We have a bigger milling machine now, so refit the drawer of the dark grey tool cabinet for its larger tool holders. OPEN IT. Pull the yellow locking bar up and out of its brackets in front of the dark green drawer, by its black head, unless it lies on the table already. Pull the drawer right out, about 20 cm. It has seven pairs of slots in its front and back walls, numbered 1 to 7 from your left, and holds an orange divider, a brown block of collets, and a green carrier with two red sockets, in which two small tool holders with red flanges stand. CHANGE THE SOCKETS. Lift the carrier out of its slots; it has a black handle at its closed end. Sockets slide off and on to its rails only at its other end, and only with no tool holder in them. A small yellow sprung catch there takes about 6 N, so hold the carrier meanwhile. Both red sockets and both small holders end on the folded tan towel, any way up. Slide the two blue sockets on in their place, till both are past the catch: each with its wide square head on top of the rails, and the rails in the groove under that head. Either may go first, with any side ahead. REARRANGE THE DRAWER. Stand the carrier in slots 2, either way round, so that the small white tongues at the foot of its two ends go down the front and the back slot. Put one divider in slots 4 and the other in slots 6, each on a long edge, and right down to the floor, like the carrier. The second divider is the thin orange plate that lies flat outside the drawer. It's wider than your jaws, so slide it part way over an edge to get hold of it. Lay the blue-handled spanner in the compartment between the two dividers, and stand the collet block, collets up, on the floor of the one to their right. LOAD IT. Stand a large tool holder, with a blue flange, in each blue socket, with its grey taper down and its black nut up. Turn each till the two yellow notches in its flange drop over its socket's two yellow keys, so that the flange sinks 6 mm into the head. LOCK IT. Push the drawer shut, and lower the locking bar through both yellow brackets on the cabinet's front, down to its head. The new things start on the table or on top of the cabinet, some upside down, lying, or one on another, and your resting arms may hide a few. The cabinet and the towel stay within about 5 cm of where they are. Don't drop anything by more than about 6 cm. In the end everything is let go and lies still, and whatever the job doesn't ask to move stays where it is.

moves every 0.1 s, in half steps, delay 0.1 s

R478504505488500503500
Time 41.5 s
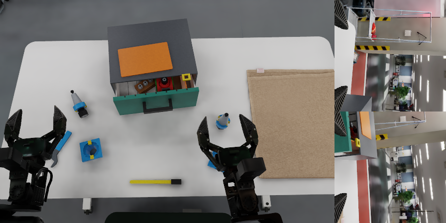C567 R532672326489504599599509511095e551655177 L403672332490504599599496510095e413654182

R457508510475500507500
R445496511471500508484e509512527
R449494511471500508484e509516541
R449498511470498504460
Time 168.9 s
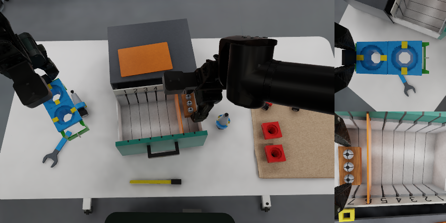C567 R511692333476597509487487598068e579586278 L417650333489598516416500446026e379576252

R498550502
R503552494
R503542496
R500536500
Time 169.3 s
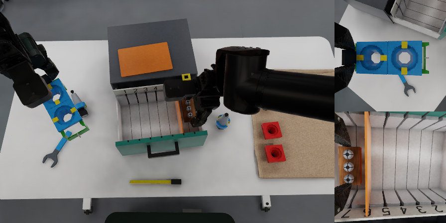C567 R511700334476596510487486598068e577591278 L417650333489598516416500446026e379576252

R500534498
R502528498
R502522498
R502516498
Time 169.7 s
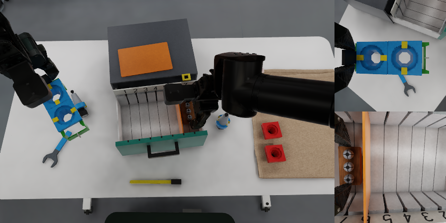C567 R511705334476597510487487598068e576594279 L417650333489598516416500446026e379576252

R500516498e500520498
R500518498e500520498
R499520496
R502514500
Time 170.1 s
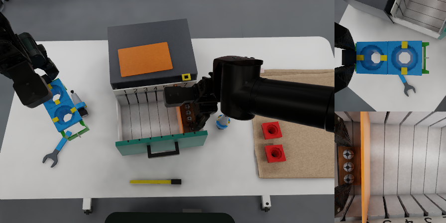C567 R511708334476597510487487598068e576596278 L417650333489598516416500446026e379576252

R500508498
hold
hold
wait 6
R500500500500500498514 L531502504496508501490
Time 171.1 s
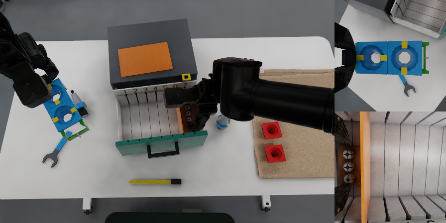C567 R511709334476597510487487598068e576597278 L417650333489598516416500446026e380575252

R500500500500500500507 L560504509490516499490
R500498500500500500506 L576504511488522500490
R508478499 L570502515490520499490
R509456495 L573502517490518499490
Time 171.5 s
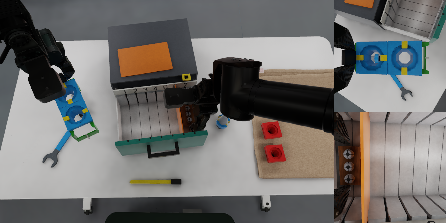C567 R511708333476597509487487598074e577596278 L429650335492599511410497457026e388574260

R512444498 L573500517492518501490
R506464499 L544500511496512501490
R506464497 L544502511498510500490e531512524
R511456493 L556504515498512500490e542516531
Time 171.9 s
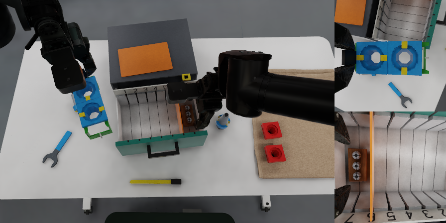C567 R513701333476597510487487598074e580591278 L439650338492599508406495465026e396574268

R512444497 L579506518498518498490
R506464499 L546504510498510498490
R506464497 L543510509500508498490
R509456493 L556516511504512498490
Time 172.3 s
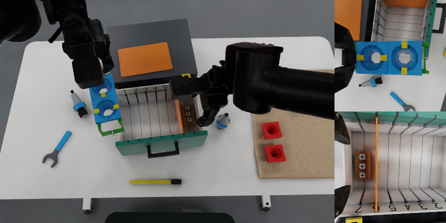C567 R515693332476597510487487598074e583586276 L450651340493599508404496473026e404576273

R512444497 L576520511504516498490
R512454497502510504500e530488484 L571526507506514497490
R516466496503520506500e534500482 L569532507507514495490
R511478493499520506500 L559530501505512495490
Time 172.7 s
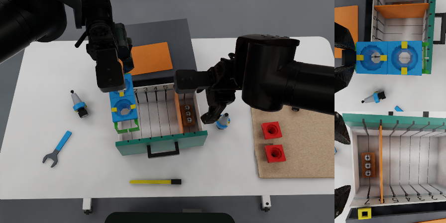C567 R519683331476596513494486599074e589583273 L465656343497599513401499484026e411578276

R517476490499524510500 L532518498502506498490
R529472490502532514500 L510506499
R542476485500536514500
R540480483500534516500
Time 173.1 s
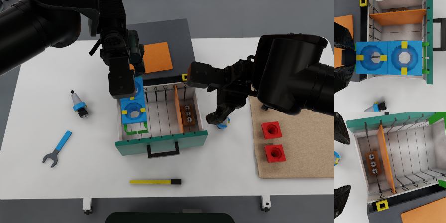C567 R525678329471594519517486598074e598584267 L469658343498599514401500486026e413579277

R544490482502534518493
R546498480503534520493
R544510478503532520493
R538518479503532522500
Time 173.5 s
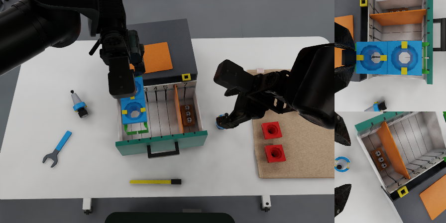C567 R533677327465590528539487591069e609587257 L469658343498599514401500486026e413579277

R533528478505532524500
R532536480507530523500
R525544477507530523500
R523550477507530523500
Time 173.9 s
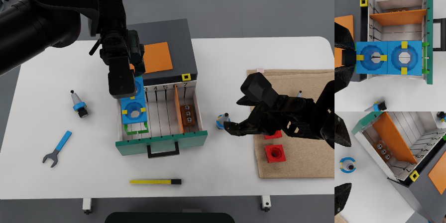C567 R540682325459581542561490579067e618593244 L469658343498599514401500486026e413579277

R517552476507526521500
R511546478506522517500
R506538481506518513500
R502524488503510506500
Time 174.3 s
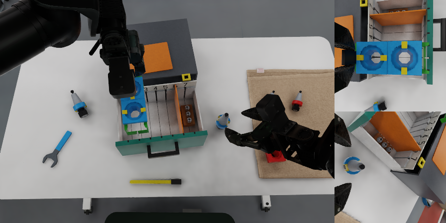C567 R543691322456571556576496565067e622598235 L469658343498599514401500486026e413579277

R503520490501506506500
R499516496505508507500
R505524493503510506500
R503522492501508506500
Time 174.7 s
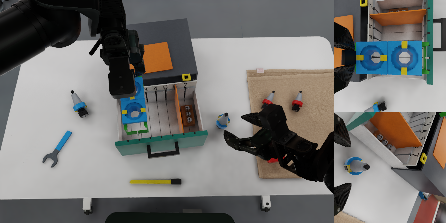C567 R543695320457568560580498560067e622600233 L469658343498599514401500486026e413579277

R501516496503508506500e499518490
R503518494502508504500e499520490
R501516496503508506500
R502508500502504504500
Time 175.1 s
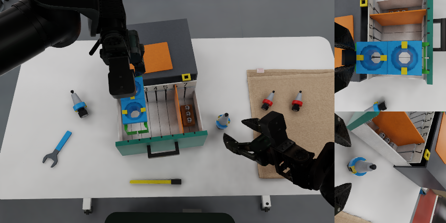C567 R544697320458564564583499556067e622603231 L469658343498599514401500486026e413579277

R500506498
hold
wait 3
L501504504
L501506508
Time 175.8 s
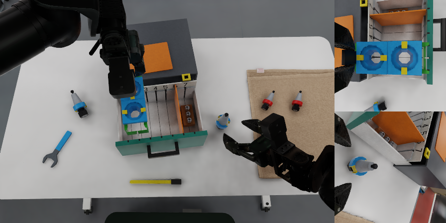C567 R544698320458564564583500555067e622603231 L469658343498599514401500486026e414579277

L501516504
L500524500
L498528498
L498528498
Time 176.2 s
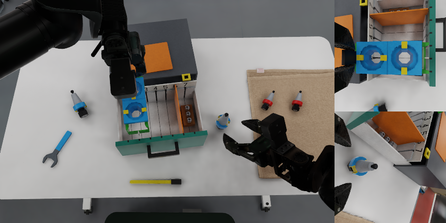C567 R544698320458564564583500555067e622603231 L469661344499599514401501486026e414580278

L501520492
L500512486
L499512492496500501490
L494518501494500501490
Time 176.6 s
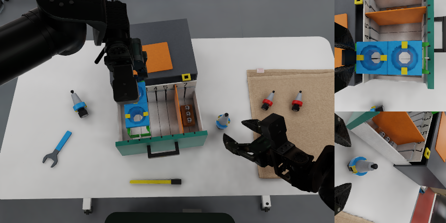C567 R544698320458564564583500555067e622603231 L470664343499599514401501487026e414582278

L496524502492500499490
L498524502492500499490
L498522502494500501490
L498520502494500501490
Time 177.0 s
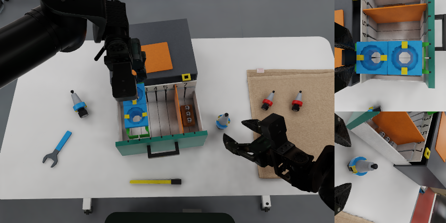C567 R544698320458564564583500555067e622603231 L469669343499600509401500487026e418585279

L498518502
L499518504496498499490
L498518502
L498516500
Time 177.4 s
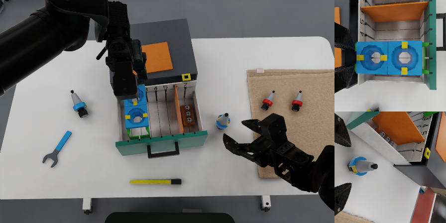C567 R544698320458564564583500555067e622603231 L469672344500600506401501487026e421586280

L498516498
L498516498
L498516500
L498516500
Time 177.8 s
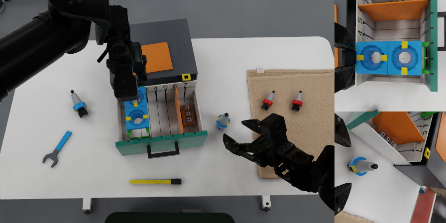C567 R544698320458564564583500555067e622603231 L469674344500600506401501487026e422588280

L500512500
L500506498
hold
hold
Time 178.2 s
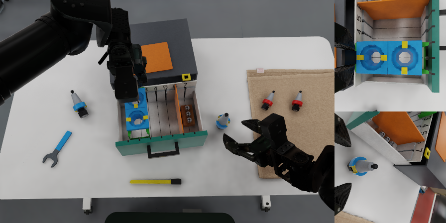C567 R544698320458564564583500555067e622603231 L469676344499600506401500487026e422589280

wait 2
L500512500504500499490
L498524502506500499490
L498540500
L500544500
L500534500
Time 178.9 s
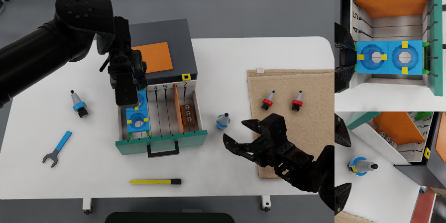C567 R544698320458564564583500555067e622603231 L469682344500600509401501487026e421590280

L500528500
L500526500
L500526500
L500520500
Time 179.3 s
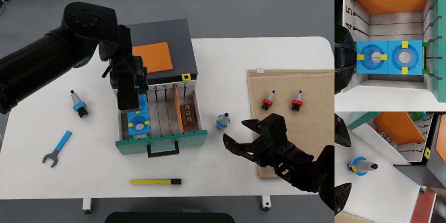C567 R544698320458564564583500555067e622603231 L469688344500600509401501487026e422593280

L500518500
L500516500
L500516500
L500516500
